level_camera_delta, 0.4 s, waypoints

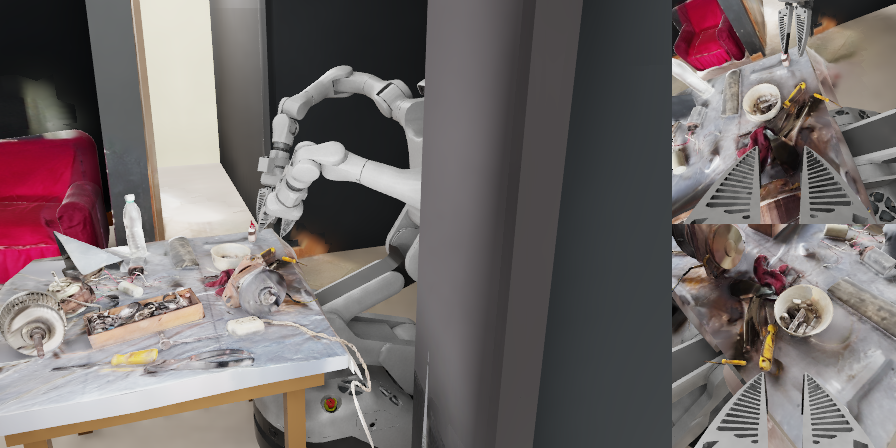R -243 692 1957, -19 90 -40, -89 1 45, 49. L -191 615 1629, -35 76 54, 94 30 18, 54. Base. Camera 800, 0 34 94, 100 0 0

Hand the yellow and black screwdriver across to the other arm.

R523541459512512495495 L500500500500500500502 B500500500
